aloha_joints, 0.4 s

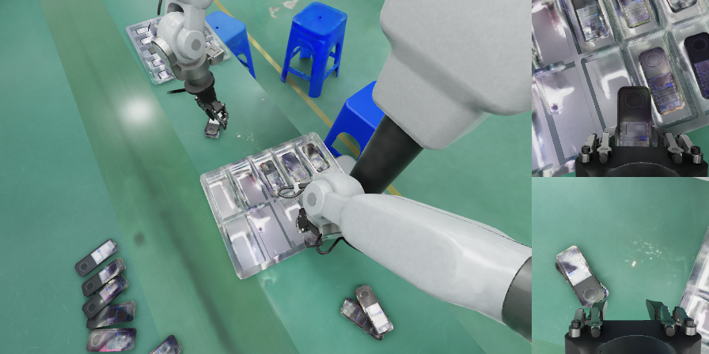R joints 59 48 -142 98 -49 39 -8, 369 -362 108, -11 -4 -99, -28 96 0, 54. L joints 149 65 -75 -106 -40 33 26, 308 58 70, -9 -15 -98, -91 42 2, 46. Camera 522 177 755, -25 -40 -88, -85 52 0
[2.606, 1.141, -1.306, -1.844, -0.700, 0.573, 0.459, 0.52, 1.028, 0.831, -2.473, 1.716, -0.859, 0.676, -0.147, 0.61]

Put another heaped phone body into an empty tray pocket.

[2.736, 1.196, -1.400, -1.785, -1.004, 0.721, 0.172, 0.40, 1.010, 0.888, -2.595, 1.628, -1.408, 0.537, 0.245, 0.60]
